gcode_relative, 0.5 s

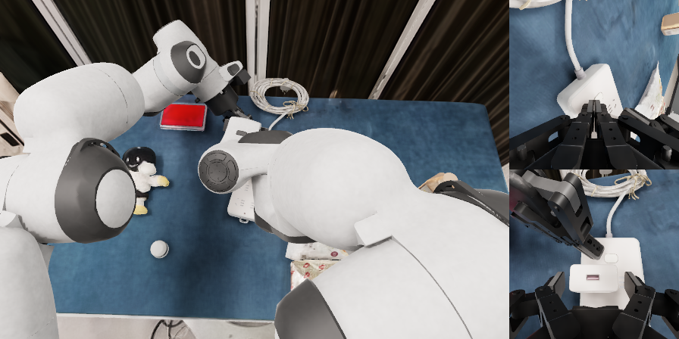R 565 10 60, 52 -13 -85, -24 -97 1, 70. L 614 5 50, -45 -59 -67, -46 -49 74, 1. Camera 172 -4 855, 40 0 -91, 2 -100 1

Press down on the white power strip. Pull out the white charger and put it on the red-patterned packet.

T1 G91 G1 X0.3 Y0.2 Z-0.2 A0.2 B-0.1 C0.4 S6.3
T2 G91 G1 X-0.1 Y-0.2 Z-7.8 A0.0 B0.0 C0.0 S0.3
